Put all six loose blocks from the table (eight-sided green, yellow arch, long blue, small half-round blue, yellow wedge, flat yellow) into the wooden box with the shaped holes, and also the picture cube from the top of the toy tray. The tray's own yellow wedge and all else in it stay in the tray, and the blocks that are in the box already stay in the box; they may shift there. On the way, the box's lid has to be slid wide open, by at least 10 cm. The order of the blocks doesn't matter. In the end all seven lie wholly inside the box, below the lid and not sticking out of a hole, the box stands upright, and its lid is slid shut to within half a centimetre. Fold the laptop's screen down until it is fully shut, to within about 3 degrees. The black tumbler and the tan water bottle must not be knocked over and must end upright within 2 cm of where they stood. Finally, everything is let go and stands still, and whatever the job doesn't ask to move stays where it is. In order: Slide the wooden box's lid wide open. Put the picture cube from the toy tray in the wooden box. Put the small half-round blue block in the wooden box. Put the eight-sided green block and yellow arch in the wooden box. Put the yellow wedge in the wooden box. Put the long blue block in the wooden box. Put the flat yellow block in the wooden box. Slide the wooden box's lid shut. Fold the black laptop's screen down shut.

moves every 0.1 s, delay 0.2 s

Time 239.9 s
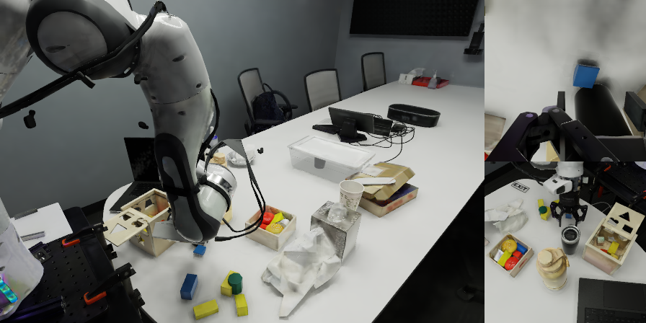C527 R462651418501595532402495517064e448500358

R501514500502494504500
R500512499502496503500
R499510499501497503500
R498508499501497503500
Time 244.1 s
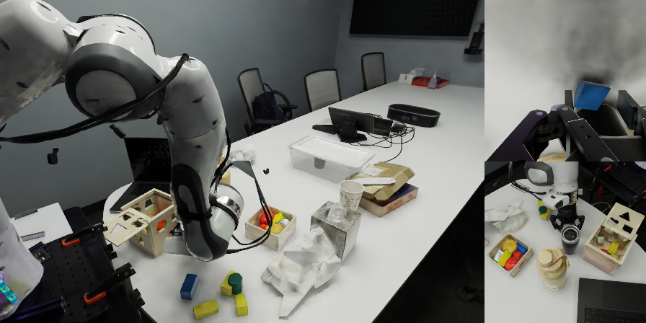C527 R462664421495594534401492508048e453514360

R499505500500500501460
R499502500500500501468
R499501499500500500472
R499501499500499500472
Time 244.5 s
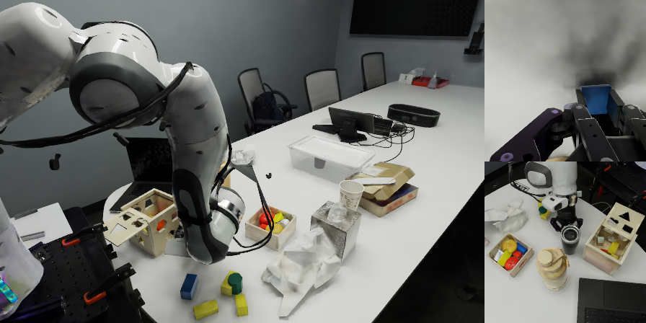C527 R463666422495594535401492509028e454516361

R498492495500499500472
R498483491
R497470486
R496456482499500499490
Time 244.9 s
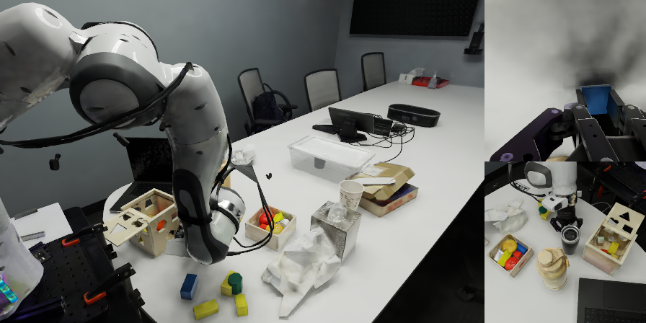C527 R463666422495594535401491508028e454516360

R492437478497499497490
R488423475495498494490
R479415480494497493490
R480432484494498493490
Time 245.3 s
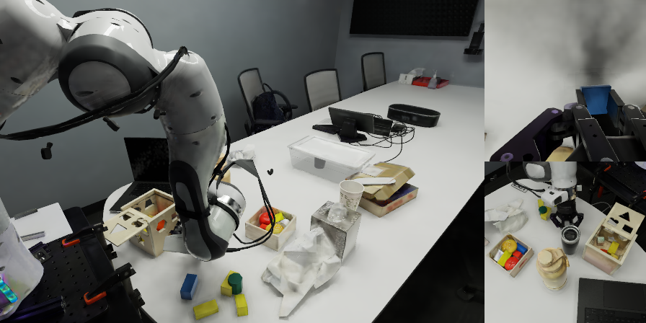C527 R462658419494594535401491507028e452509360

R473433489494498493490
R464437498493498492490
R455437506493498492490
R452444513493499492490
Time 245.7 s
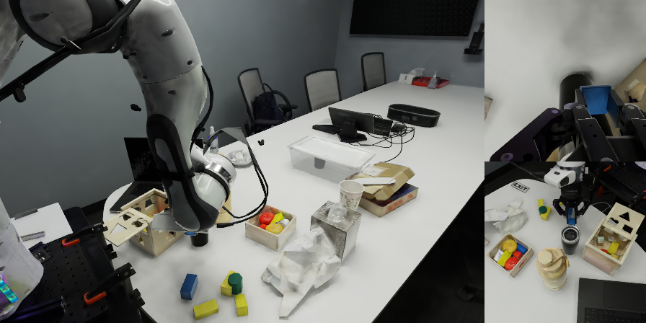C527 R458641417497595532400495503028e442491362

R454451517494500492490
R457458518495501492490
R471470509496502493490
R473478511497502493490
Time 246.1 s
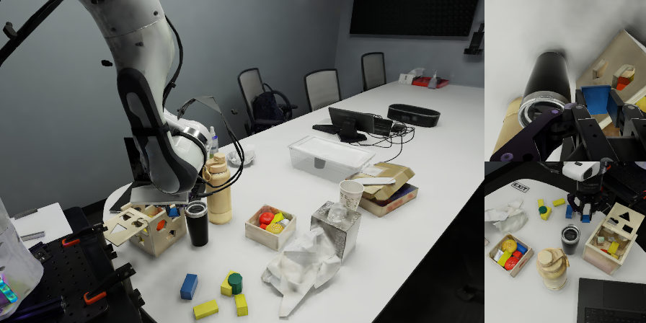C527 R445628423500596527400500499028e427477371

R473483513497503493490
R469487518497503493490
R475489514498502494490
R475496520498502494490
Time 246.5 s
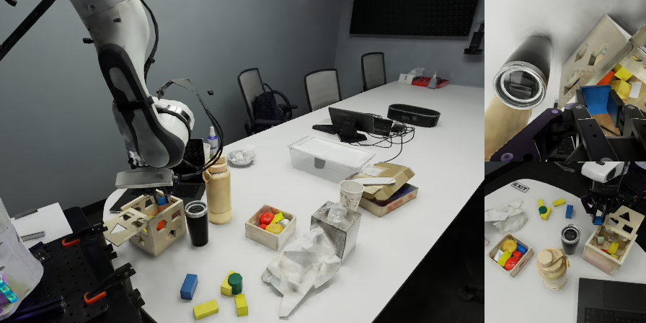C527 R437623429503597523400504497028e414471380

R477503521498502494490
R477509523498502493490
R483524522498502494490
R491537518499502496490
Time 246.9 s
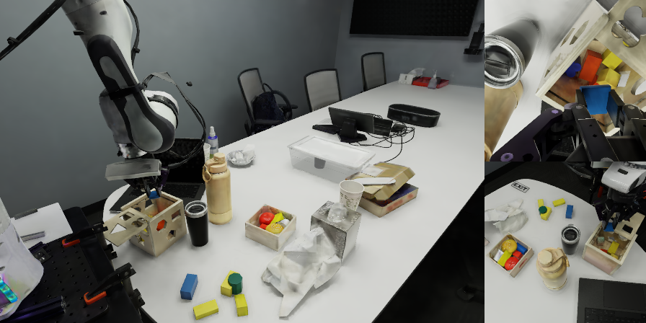C527 R428622437507598521400509495028e404470388

R500533508499503498490e518517514
R506537502499504500490
R509537502499503500490
R508529503
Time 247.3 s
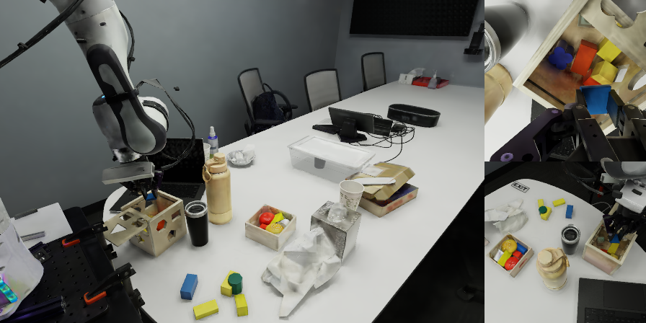C527 R424630443511597520401513495028e402474395

R506528505e531519501
R504526506e529518500
R504524505
R504521503
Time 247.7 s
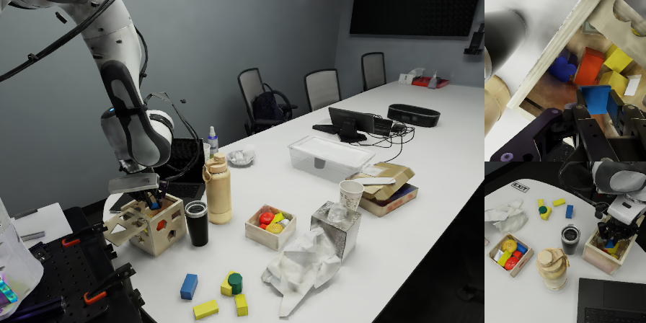C527 R426639444512598518401512496028e409480399

R503518503
R502514504
R502512504
R502510503
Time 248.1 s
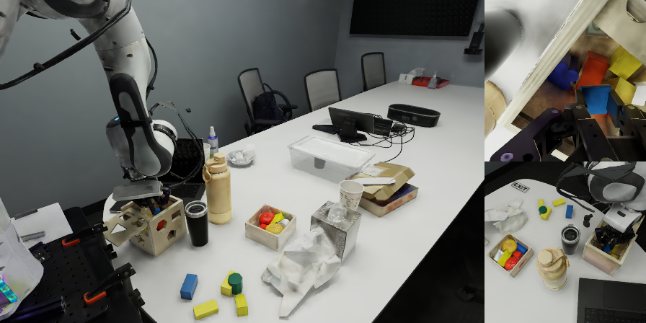C527 R427645445511598518401512497028e415485400

R502509502
R503509502
R503507502
R502504501
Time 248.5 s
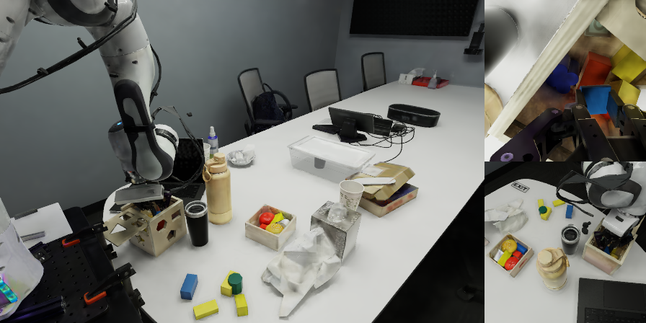C527 R427649446511598518401512497028e417488401

R501501501
hold
R501498501
R501498500
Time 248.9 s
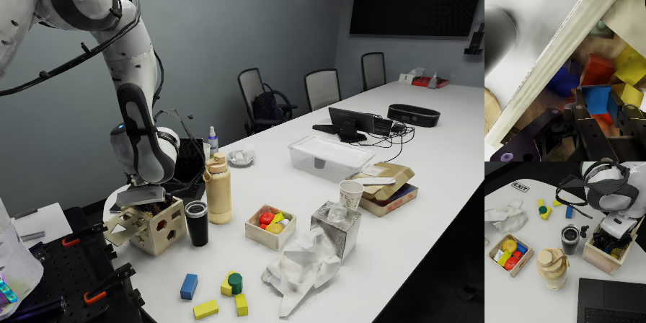C527 R427651446511598518401512497028e419489401

R501498500
R500498498
R499498498
R498498498
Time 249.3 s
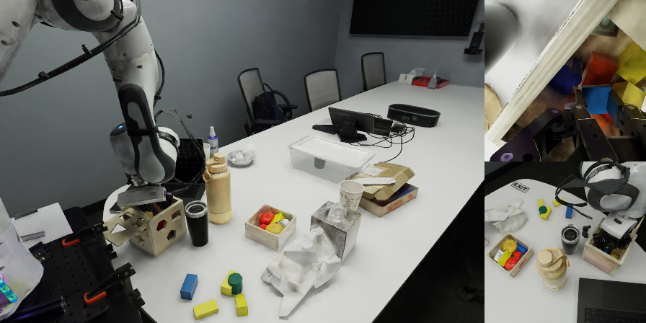C527 R428650447512598519401513495028e420489401

R498498498
R498498499
R499498499
R500498499
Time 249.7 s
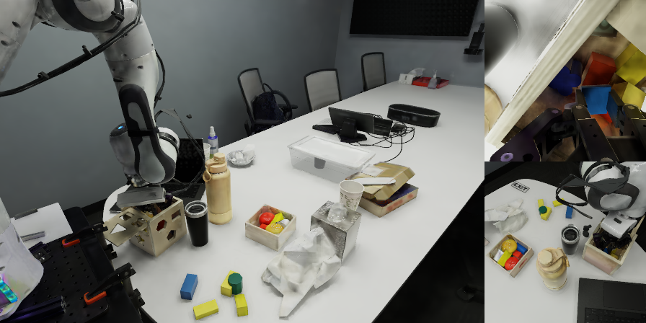C527 R428651446511597519401512496028e420489400

R501497500
R501497500
R501498501
hold
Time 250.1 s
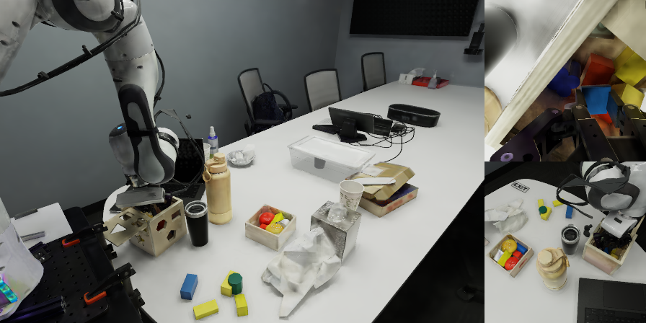C527 R427650446512598519401512497028e420489400

hold
hold
hold
R500501500500500500514
R500500500500500500509
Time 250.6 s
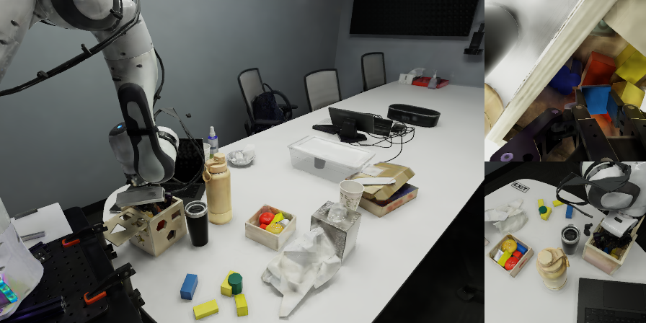C527 R428650446512597519401513497028e420489400

R500500499500500500509
hold
R499488497
R497476495
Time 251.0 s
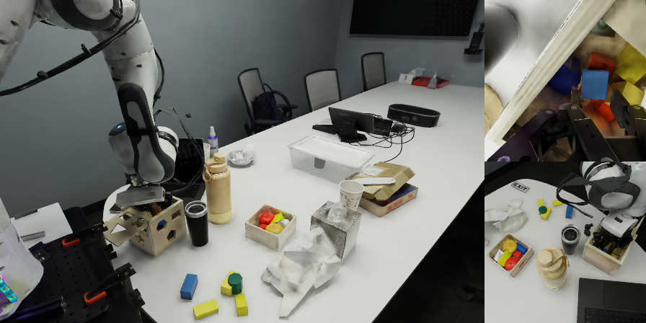C527 R427650446512597519401513497037e419488400

R495455491502502495500
R491436488504504490500
R496426479504508488540
R503422469502511486540e441433440
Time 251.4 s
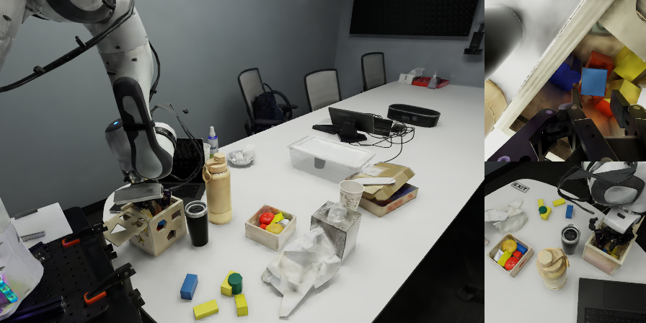C527 R427645445514597520401515497037e416484397

R516440461499513489540
R526460456497512492531
R533478454495511495522
R527490465495507498513
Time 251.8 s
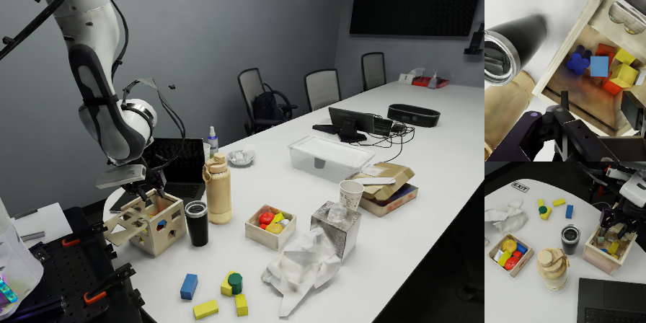C527 R428626439527594520404526508062e403469386

R528500470494506500500
R531507472493506501500
R537512470492507502500
R531512475493505502500
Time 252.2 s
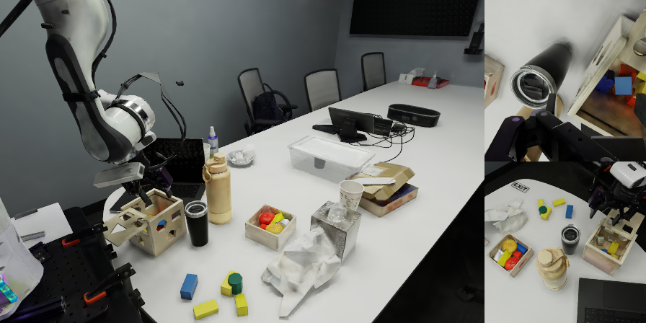C527 R436623429532594514406529516080e401465379

R532517475493505504500
R533521476493505505500
R538524475492506506500
R533522482494504505500
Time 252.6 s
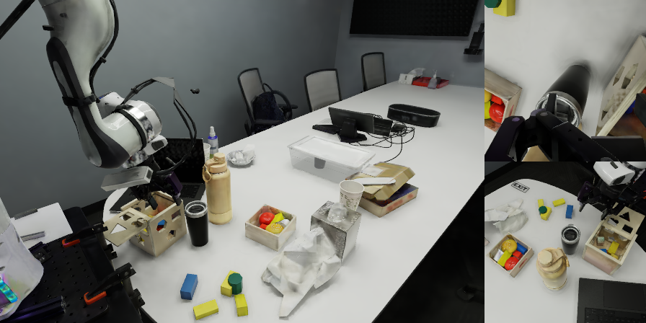C527 R444625421532595505407530522080e404466378

R534524483495504506500
R535526483496504506500
R539529481495505507500
R533526485497503506500
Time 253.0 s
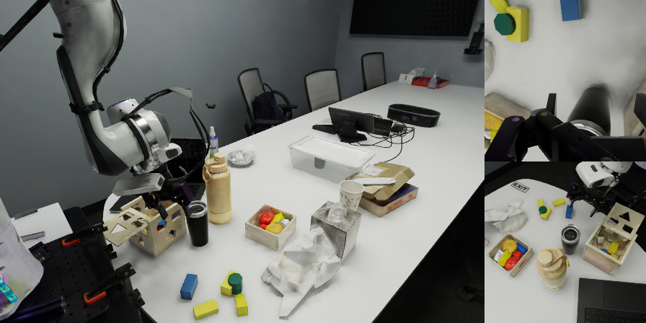C527 R453629414529596496408529527080e409468380

R534527485498503506500
R536529485498503506500
R540531483498504507500
R534527488500502506500
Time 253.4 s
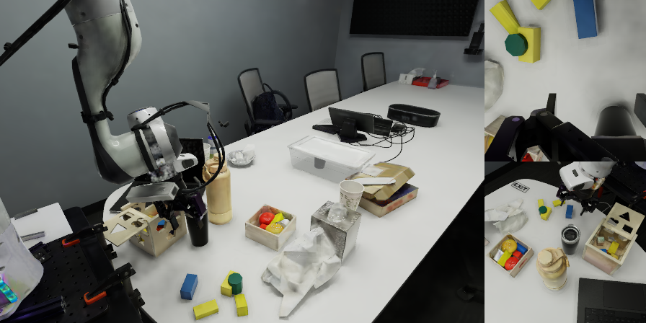C527 R461635407525596489409527532080e415473382

R534529487500502506500
R535530487501502506500
R539533485501502507500
R533528489501501506500
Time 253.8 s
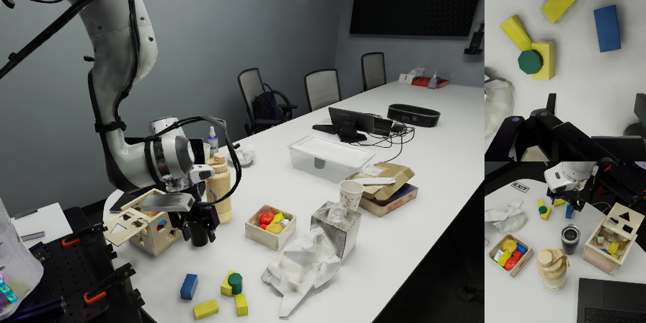C527 R470640401520597485410524536080e422477381

R534529486501500506500
R533527487502498505500
R532526487502498505500
R530524488502498505500
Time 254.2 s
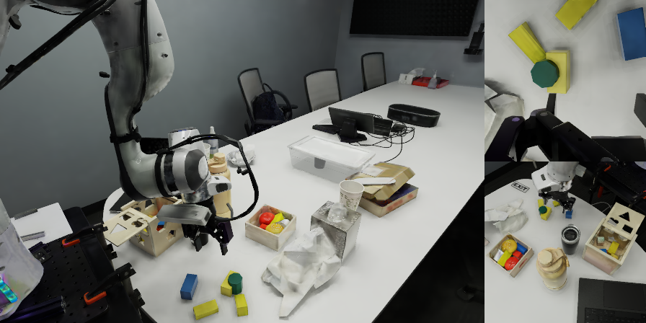C527 R478646396515598485410520539080e430483378

R526522491502498504500
R523519494502497505500
R520517496502497505500
R517515498502498505500
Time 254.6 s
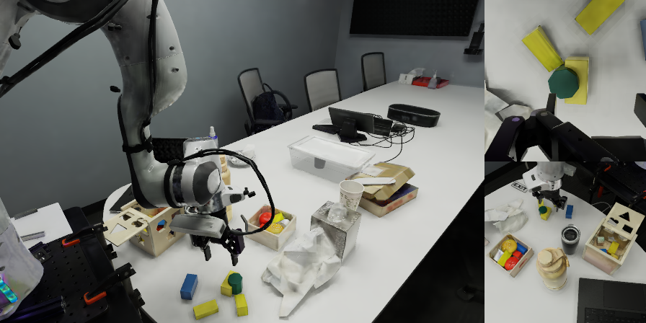C527 R484650391512598486409517539080e436487373

R516514498503498504500
R515513498503498504500
R514513497503498504500
R514513497502498504500
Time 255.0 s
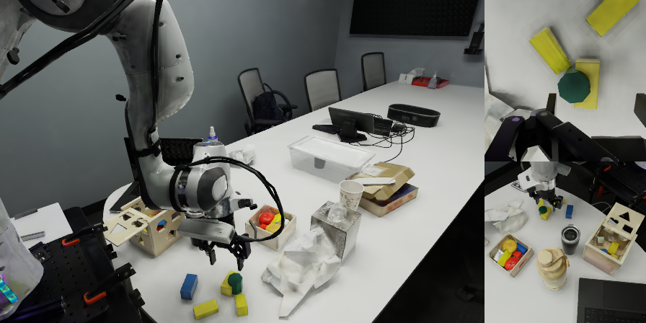C527 R487652390509599486409513538080e439489369

R512512498502498504500
R510511501502498503500
R509509502502498502500
R508508503502499502500
